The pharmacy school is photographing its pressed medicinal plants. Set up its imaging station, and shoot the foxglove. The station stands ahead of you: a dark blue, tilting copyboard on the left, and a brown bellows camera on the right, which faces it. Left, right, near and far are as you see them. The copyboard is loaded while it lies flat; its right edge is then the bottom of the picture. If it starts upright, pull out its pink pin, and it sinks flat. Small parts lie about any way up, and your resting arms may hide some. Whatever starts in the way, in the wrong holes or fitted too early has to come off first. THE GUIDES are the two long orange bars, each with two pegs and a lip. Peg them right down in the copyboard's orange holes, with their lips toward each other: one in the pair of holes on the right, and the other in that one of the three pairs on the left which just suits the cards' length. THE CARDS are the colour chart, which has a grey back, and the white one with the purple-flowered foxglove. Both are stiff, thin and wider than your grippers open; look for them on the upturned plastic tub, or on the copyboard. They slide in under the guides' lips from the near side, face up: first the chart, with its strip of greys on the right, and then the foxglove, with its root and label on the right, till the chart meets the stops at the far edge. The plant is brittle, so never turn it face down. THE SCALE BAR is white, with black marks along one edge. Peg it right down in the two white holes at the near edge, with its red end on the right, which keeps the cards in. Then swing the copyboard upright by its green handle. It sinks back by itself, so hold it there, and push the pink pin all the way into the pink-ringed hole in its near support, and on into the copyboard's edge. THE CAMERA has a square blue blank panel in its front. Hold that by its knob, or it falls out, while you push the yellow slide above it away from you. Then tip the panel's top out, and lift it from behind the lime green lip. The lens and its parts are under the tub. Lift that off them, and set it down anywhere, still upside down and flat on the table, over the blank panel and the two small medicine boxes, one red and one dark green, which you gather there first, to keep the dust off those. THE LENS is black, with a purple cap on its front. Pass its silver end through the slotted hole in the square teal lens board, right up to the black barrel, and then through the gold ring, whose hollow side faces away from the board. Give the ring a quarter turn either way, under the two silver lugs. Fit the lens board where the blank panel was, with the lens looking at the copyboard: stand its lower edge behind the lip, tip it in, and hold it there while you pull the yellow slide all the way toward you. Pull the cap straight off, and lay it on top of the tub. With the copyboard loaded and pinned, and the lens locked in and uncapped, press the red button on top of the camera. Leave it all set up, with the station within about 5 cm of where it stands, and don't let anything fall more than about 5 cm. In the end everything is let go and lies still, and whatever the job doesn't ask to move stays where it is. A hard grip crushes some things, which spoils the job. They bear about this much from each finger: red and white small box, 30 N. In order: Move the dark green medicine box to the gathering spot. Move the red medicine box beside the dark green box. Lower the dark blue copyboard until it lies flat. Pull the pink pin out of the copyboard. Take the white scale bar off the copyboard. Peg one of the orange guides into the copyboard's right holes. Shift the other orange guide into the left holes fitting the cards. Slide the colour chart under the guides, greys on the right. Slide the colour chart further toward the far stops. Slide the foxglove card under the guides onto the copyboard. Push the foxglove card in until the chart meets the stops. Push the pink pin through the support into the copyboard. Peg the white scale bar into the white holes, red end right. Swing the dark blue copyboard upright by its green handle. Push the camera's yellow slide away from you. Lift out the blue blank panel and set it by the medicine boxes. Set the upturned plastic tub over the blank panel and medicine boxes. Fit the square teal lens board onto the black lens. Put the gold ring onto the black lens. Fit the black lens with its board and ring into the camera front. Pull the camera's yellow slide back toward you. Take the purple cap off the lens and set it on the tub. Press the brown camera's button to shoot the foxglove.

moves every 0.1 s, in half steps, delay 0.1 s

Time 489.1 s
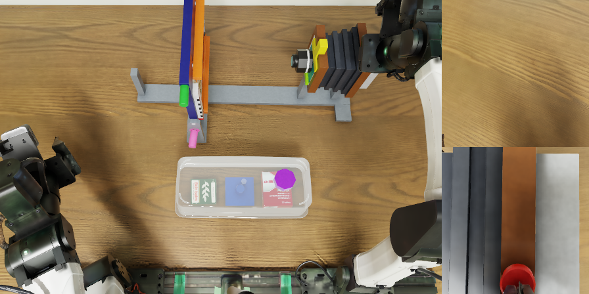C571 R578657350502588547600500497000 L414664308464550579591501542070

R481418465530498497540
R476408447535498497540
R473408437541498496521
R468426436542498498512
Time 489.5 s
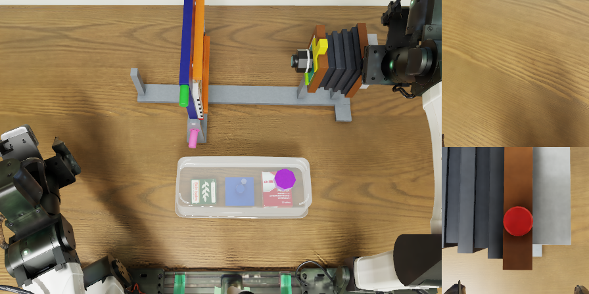C571 R577651342503585553600498497053 L414664308464550579591501542070

R470444444536498499500
R473460442536498499500
R476474438536498499500
R477484426537498501500
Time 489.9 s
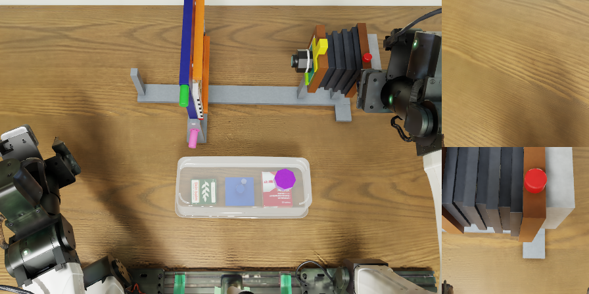C571 R574647330504575566600497498059 L414664308464550579591501542070

R484474452530500502500
R485484456530500502500
R484500457533500503500
R483512443533498503500
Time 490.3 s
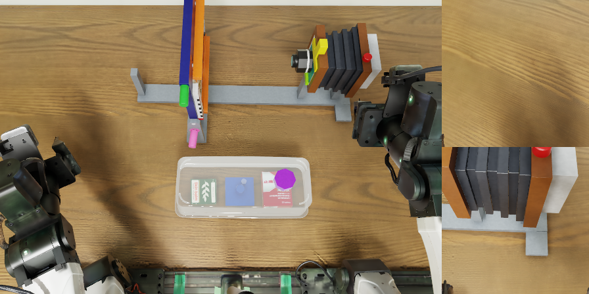C571 R572649319504565576600496498059 L414664308464550579591501542070

R486492457529498503500
R489492472527500504500
R491494482525500505500
R491504482523498506500
